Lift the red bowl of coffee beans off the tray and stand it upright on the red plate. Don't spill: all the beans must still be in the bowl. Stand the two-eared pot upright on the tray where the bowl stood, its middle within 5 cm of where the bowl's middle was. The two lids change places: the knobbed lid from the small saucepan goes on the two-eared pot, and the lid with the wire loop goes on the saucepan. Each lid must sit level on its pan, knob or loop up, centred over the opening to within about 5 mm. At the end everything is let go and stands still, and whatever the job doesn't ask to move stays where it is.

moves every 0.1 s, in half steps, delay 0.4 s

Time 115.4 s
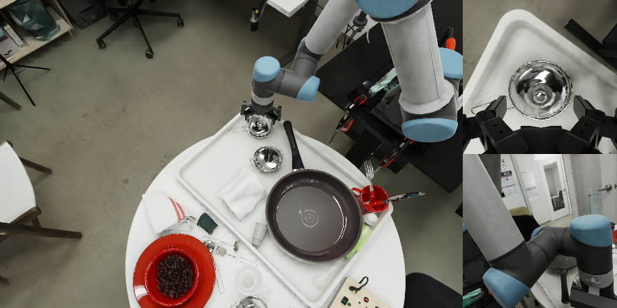C564 R519740394500600501598500481085

R500500500500500500460
R501502498500500500460
R501502498500500500465
R501500498500500500480
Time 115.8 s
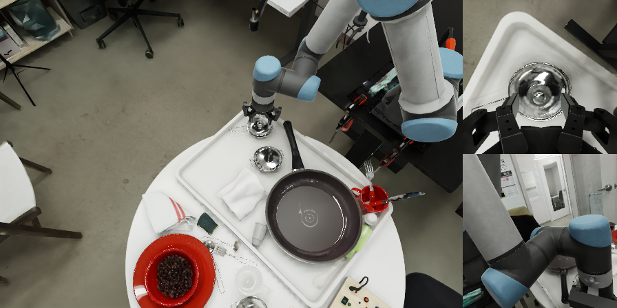C564 R520740395500600501598500480049

R501502498498500499484
R501502498498500499484
R500496500500500500484
R502490501
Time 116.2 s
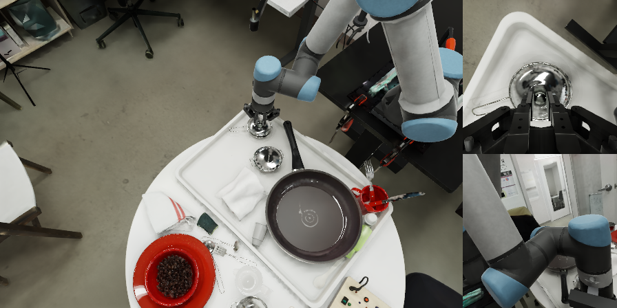C564 R520740395499600501598501480016

R502476501
R501468498
R479440476500488500490
R456420454500478500490
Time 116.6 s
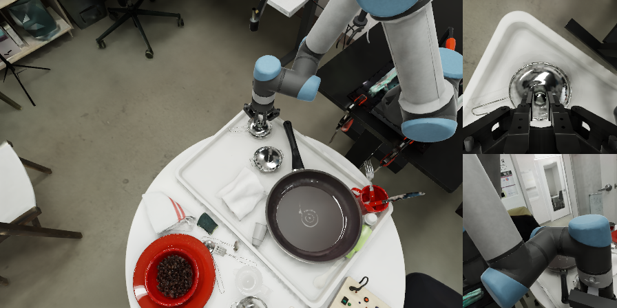C564 R520740395499600500598501480016

R460436461500480500490
R482472484500492500490
hold
hold
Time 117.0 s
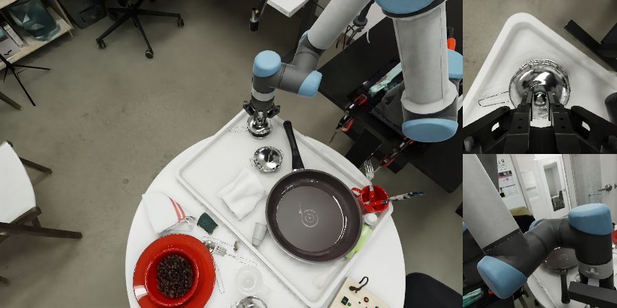C564 R518732393500600500599500484016

hold
R487502494
R455510476500496500490
R413524450500492500490
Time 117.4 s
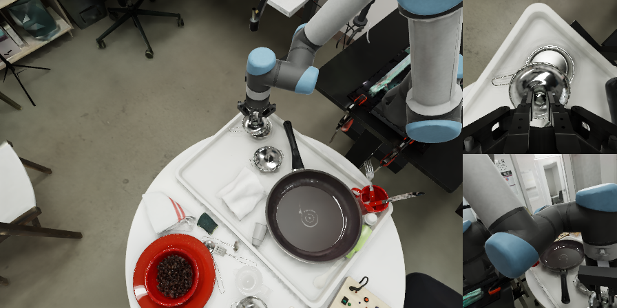C564 R514727389500600500600500490016

R378538419500490500490
R361550388500488500490
R360558364500488500490
R375564352501486498490
R397562354499488497490
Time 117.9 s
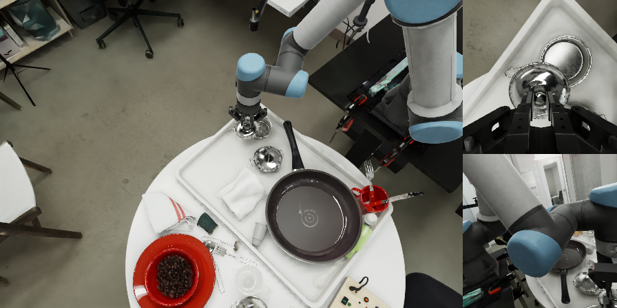C564 R504729383499600501600501493016

R426554374499490497490
R458538416
R486520461
R499510491
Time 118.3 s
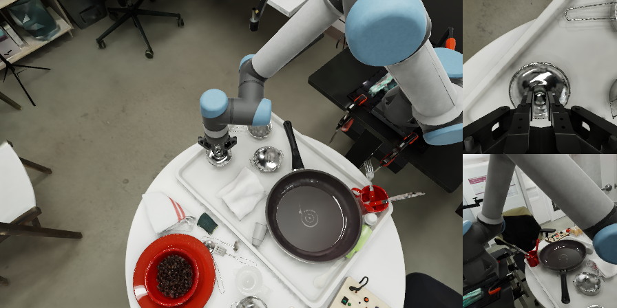C564 R479738359499600501600501501016

R503506499
R503506499
R503504499
R502504501
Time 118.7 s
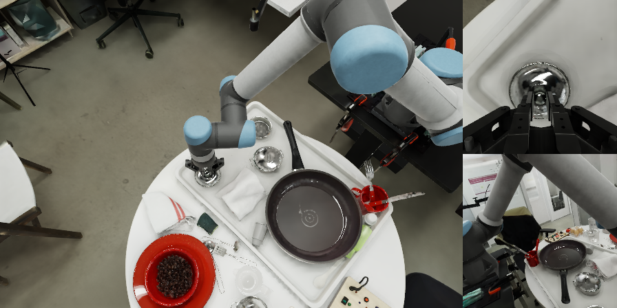C564 R471744346499600500600501504016

R502504501
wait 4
R500502500
R500504500
R500506500
R500506500
R500504500
R498504499
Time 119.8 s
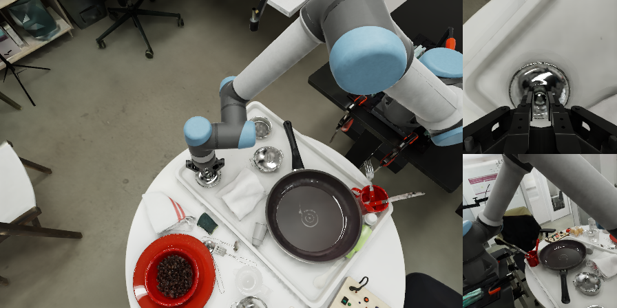C564 R471745345500600500600500504016

R498504499
R500506500
R500506500
R500504500
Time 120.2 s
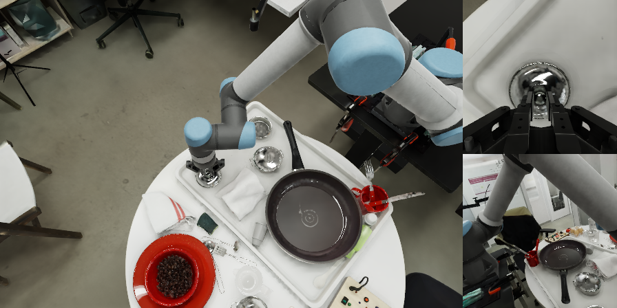C564 R471746345500600500600500504016

hold
hold
hold
R500500500500500500540
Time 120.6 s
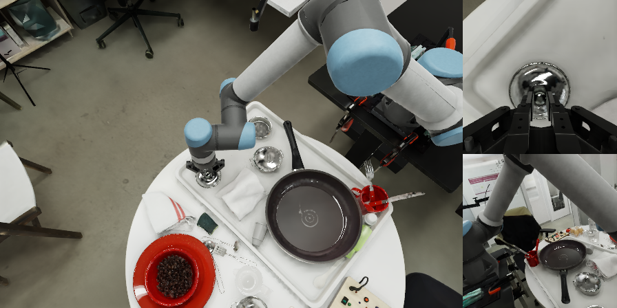C564 R471746345500600500600500504016

R500500500500500500540
R500496500500500500540
R500490500500500500540
R500478500500500500540
R500466500500500500535
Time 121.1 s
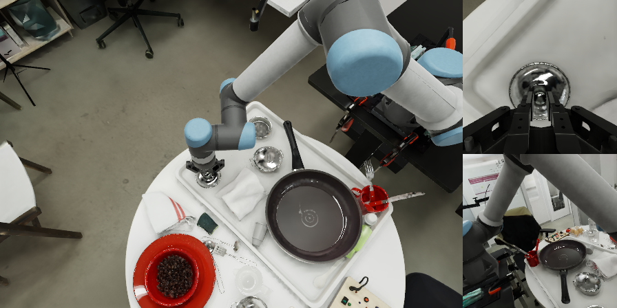C564 R471746345500600500600500504021

R513440504502506501522
R525422506501512503510
R549408512499516502500
R563408515499518502500
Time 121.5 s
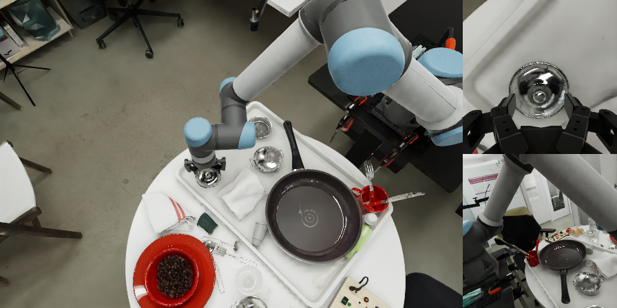C564 R471745345500600500600500504068

R544438513500512500500
R517468506
R497492501
R499494502
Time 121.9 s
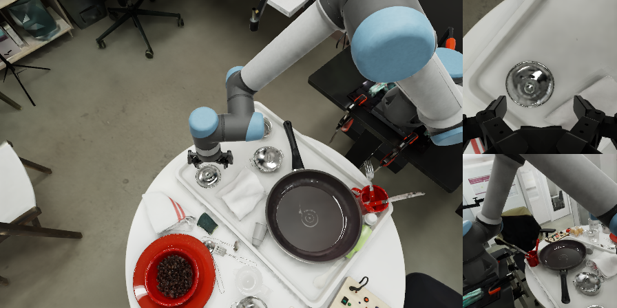C564 R478733347500600500600500497085

R497494501
R497494501
R497494501
R497496501
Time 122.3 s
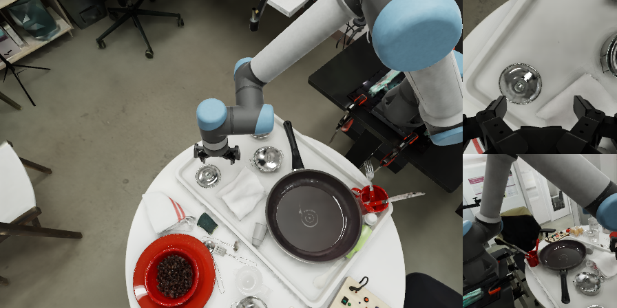C564 R482727348500600500600500493085

hold
hold
hold
R511504506
R539520515500504500500
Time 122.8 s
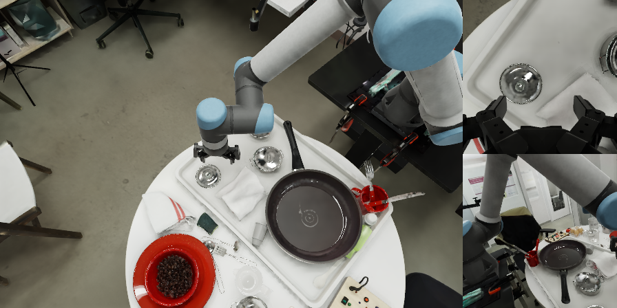C564 R481727348500600500600500493085

R582540527500510500500
R619552536500514500500
R647552541500516500500
R656544538500516500500
R652534532500516500500
R627522524499512502500
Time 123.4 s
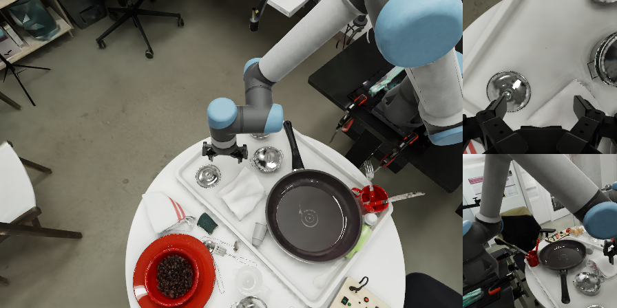C564 R491731351500600500599500490085

R584512513499508502500
R539504505
R508500501
hold
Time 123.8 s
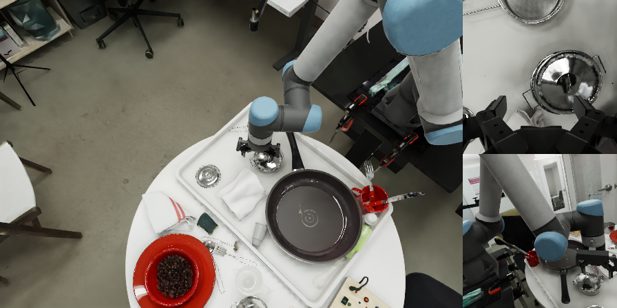C564 R518739358500600500598500480085

hold
hold
hold
R502500501500494500460
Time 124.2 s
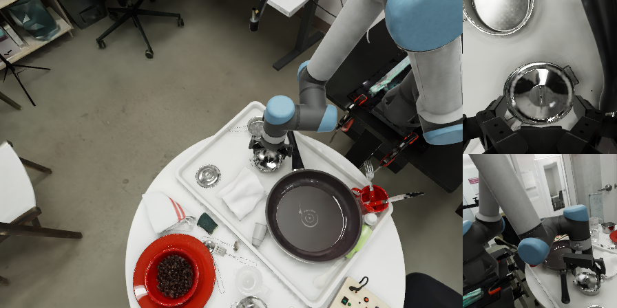C564 R526740359499600500597501478085

R504500501500486500460
R504500501500488500460
R502500501500494500460
R500500500500500500460
R500500500500500500460
R500500500500500500465
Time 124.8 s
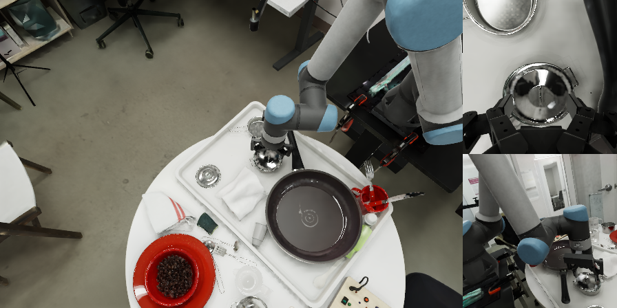C564 R526740359499600500598501482062

R500500500500500500480
R500500500500500500495
hold
R500494500
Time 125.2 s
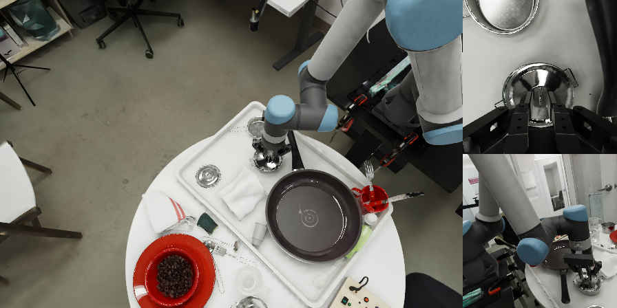C564 R526740359499600500599501483012

R500488500
R500476500
R502468501
R500462513500516500497
R497460527500532500497
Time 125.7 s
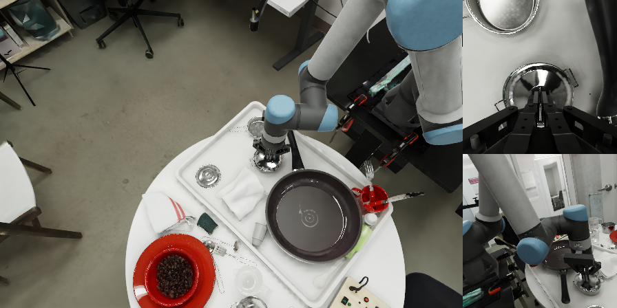C564 R526739359499600500599501483003

R497476522501528498497
R499490510501512498497
hold
hold
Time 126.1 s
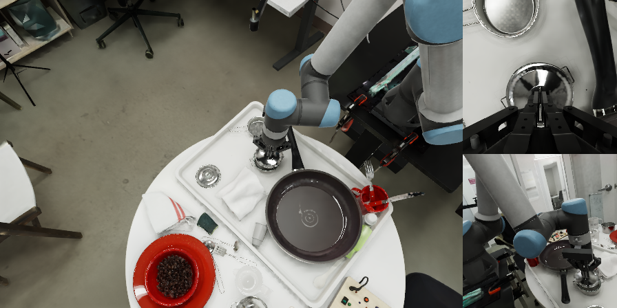C564 R526733360499600500598501478003

hold
hold
hold
hold
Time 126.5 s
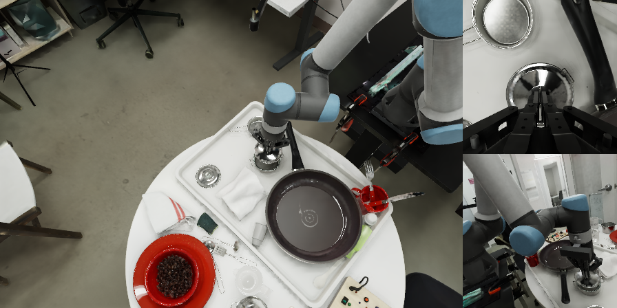C564 R525731362500600501595501470003

R497504514500510500497
R488514553500536500497
R476524602500568500497
R474532633500588500497
R479530630500584500497
R489522595500560500497
R495512547500528500497
R498504512500508500497
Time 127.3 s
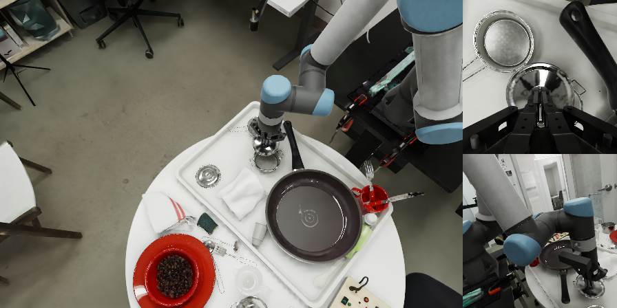C564 R523734374500600501584501445003

hold
hold
hold
R497504508
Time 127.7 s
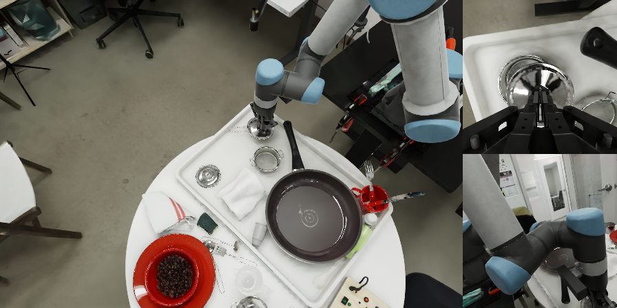C564 R521737389500600501561500420003

R496506511
R497508514
R498508512
R498508512
R499508510
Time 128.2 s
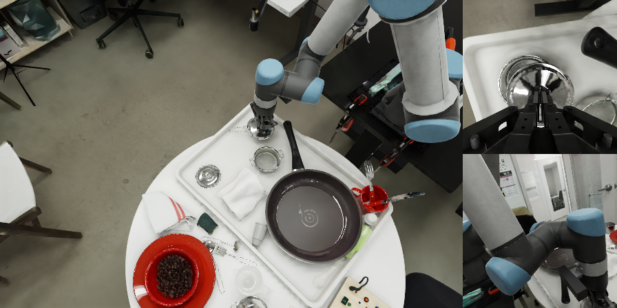C564 R521738390500600501560500420003

R499506510
R499506510
R497504509
R497504508
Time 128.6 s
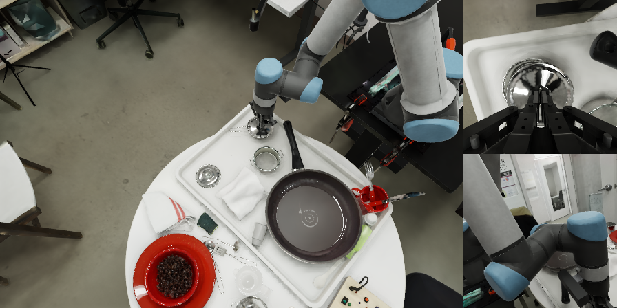C564 R521739392500600501560500420003

R498504506
R500506506
R500504506
R500502506
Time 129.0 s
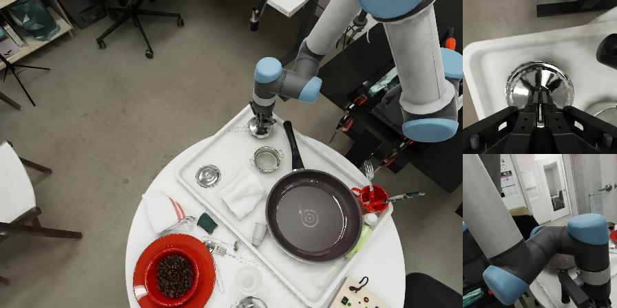C564 R521740393500600501560500420003

R499504504
R499506502
R499506502
R499506502
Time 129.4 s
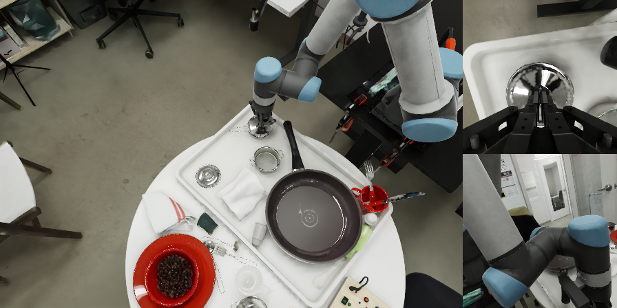C564 R521740394500600501560500420003

R500506500
R500506500
R500506500
R500506500
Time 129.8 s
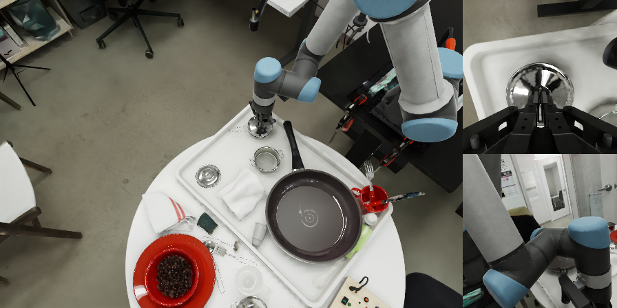C564 R521741394500600501560500420003

R499504502
hold
hold
hold
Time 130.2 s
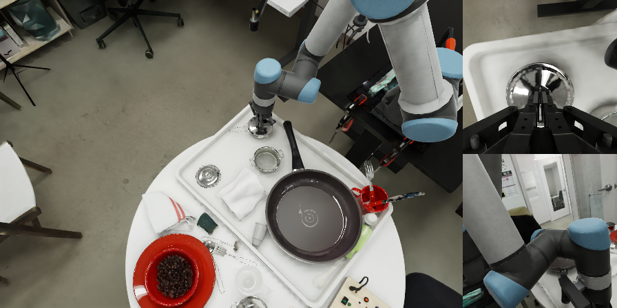C564 R521742394500600501560500420003

hold
R500500500500500500527
R500500500500500500527
R500496500500500500527
R500490500500500500516
R500478500
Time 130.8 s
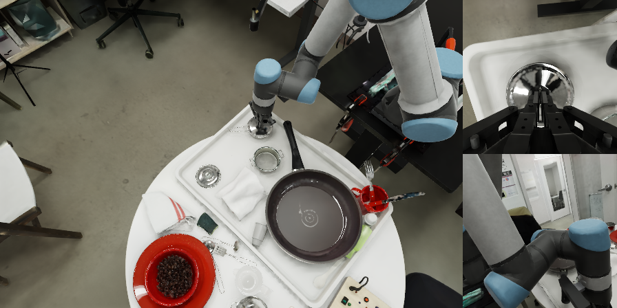C564 R521743394500600501560500420003

R500468500
R501458484501516503500
R502454469504532501500
R503468473504528501500
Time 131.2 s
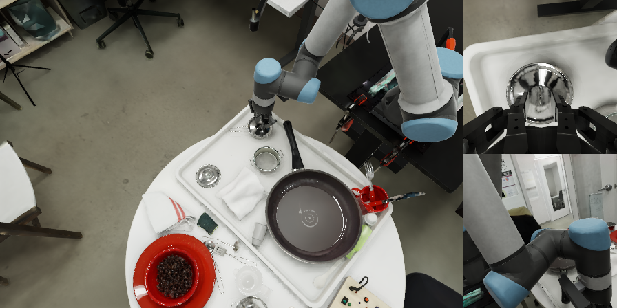C564 R520742394500600501560500420030

R502484488502510501500
hold
hold
hold
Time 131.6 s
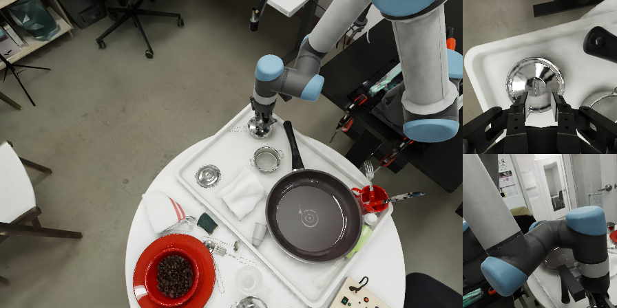C564 R520735391500600502551502414030

hold
hold
hold
hold
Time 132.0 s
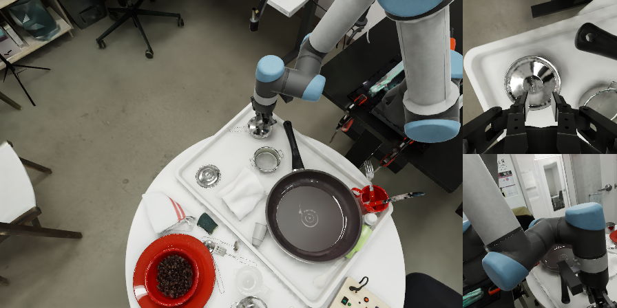C564 R521734391499600502549502413030

hold
R499502496500502500500
R499502483500506500500
R497506465501514498500
R497508446503520499500
R497512434503526499500
R499512422503528499500
R501514414504532499500
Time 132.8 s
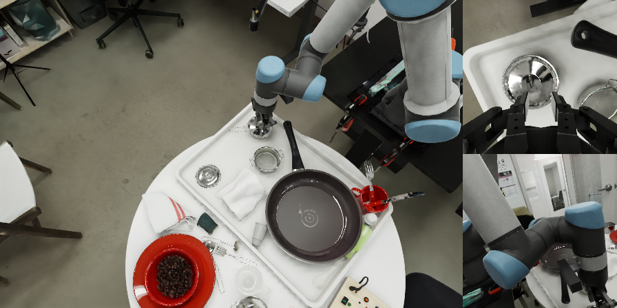C564 R521734389499600502547502412030

R503516408504532499500
R508518408506534502500
R509516410504532501500
R513516416504532501500
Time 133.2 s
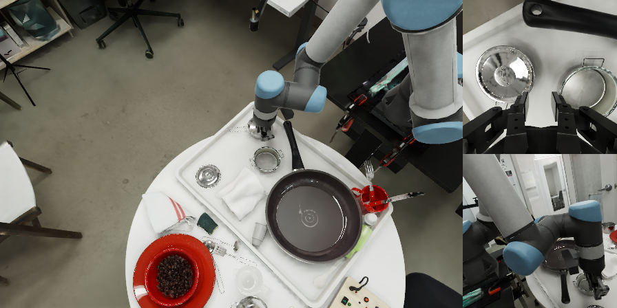C564 R520735376501600504532503405030

R515514425504528501500
R515514437504524501500
R510510453504518501500
R506508470502512501500
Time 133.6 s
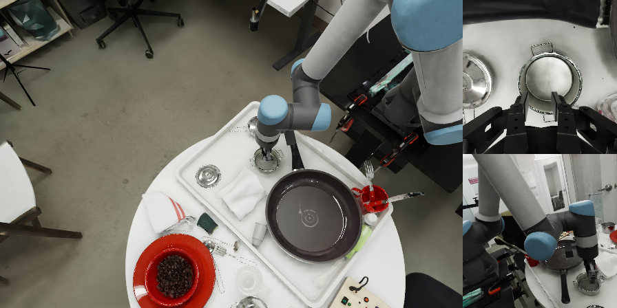C564 R522738360501600506511506401030

R503506486
R501504498
hold
hold
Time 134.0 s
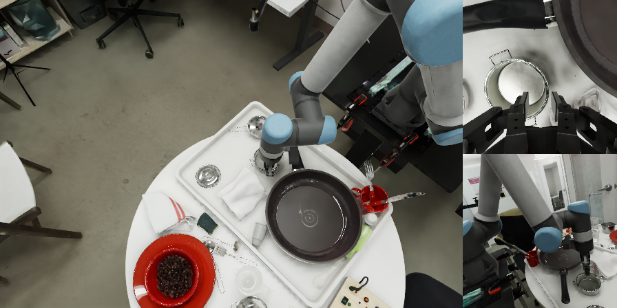C564 R524739349501600508497508400030

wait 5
R500506500
R501510498
R501514498
R501512498
R498510499
R498508499
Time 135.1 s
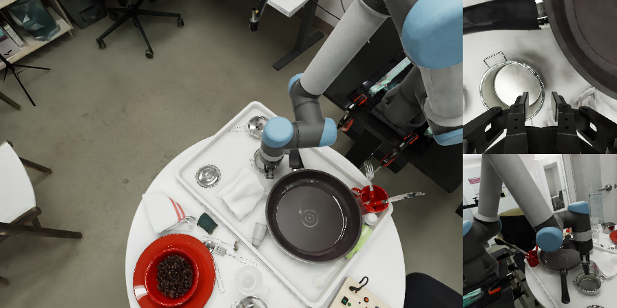C564 R524740348501600508495508400030

R499508497
R501508498
R501508498
R500506500
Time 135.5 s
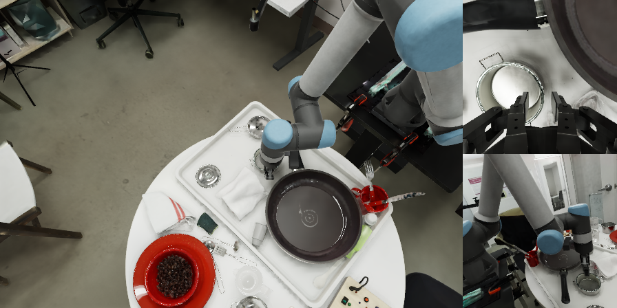C564 R524742348501600508495508400030

R500506500
R498504499
R498506499
R498506499
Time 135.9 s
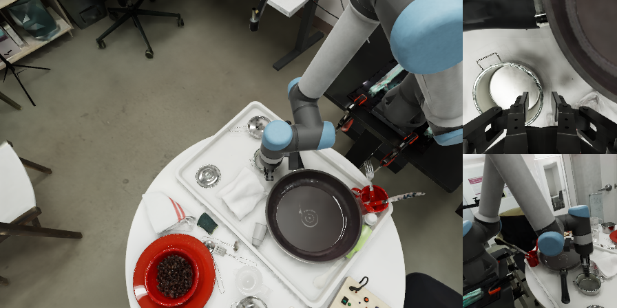C564 R524744347501600508495508400030

R501506498
R501506498
R501506498
R500506500
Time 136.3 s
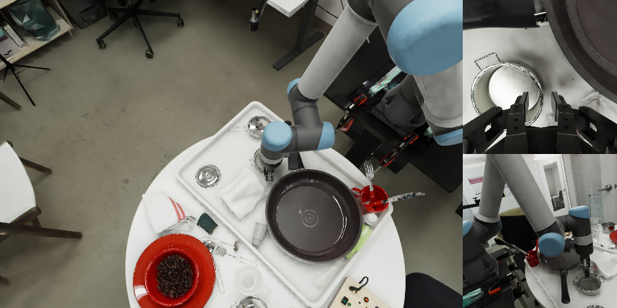C564 R524745347501600508495508400030

R500504500
hold
hold
hold
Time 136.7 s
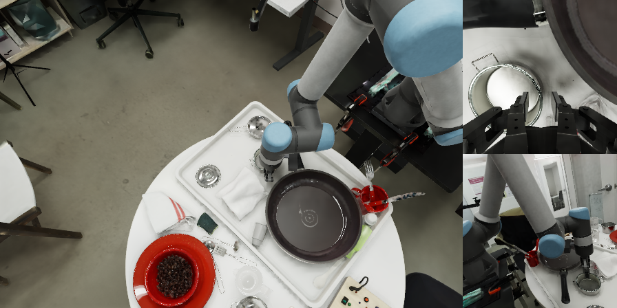C564 R524746347501600508495508400030

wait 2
R500500500500500500470
R500500500500500500470
R500500500500500500470
R500500500500500500485
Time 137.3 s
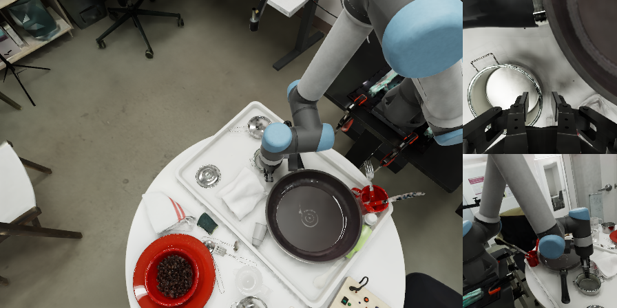C564 R524746347501600508495508400030

R500500500500500500494
R500500500500500500494
R500494500500500500494
R500488500
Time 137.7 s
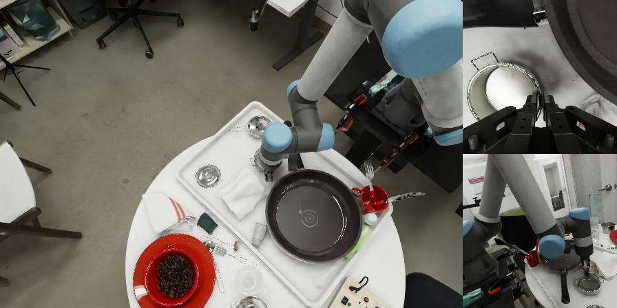C564 R524746347501600508495508400007

R500476500
R500466500
R484438503500504500494
R469416504499508502494
R441400512499510502494
R425400515499510502494
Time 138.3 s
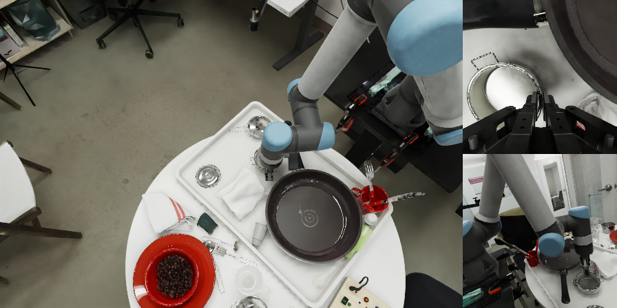C564 R524744347501600508495508400007

R445434513500506500494
R475470504
R500496500
R498496499
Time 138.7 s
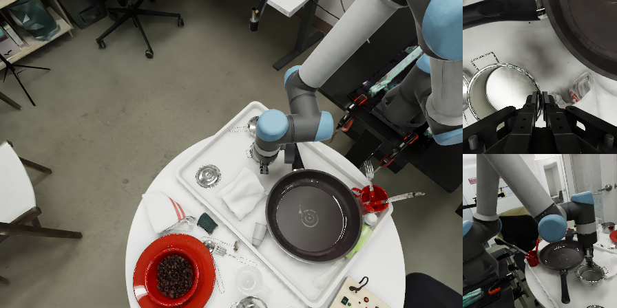C564 R518730348501600508491508401007

hold
R498496499
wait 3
R466520506500504500494
R396572520500512500494
R341628535500520500494
R358630534500518500494
R428576520500510500494
